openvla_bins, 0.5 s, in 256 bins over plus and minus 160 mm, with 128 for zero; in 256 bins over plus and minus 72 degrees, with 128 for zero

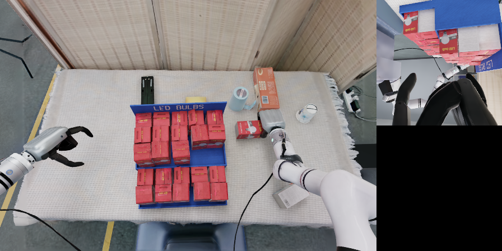R 308 11 869, -35 37 86, -2 -92 38, 56, tips -35 89 124, -48 136 136, -41 83 78, -53 81 63, -67 76 50. L -316 75 626, 86 29 41, 13 -92 38, 81, tips 33 78 133, 49 145 142, 41 79 82, 51 81 63, 66 81 50. Camera 872, 0 -40 -92

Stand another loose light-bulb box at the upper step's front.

90 112 48 159 130 78 91 128 128 128 128 128 128 128 128 128 128 128 128 128 128 128 128 128 128 128 128 128 219 128 128 128 128 128 128 128 128 128 128 128 128 128 128 128
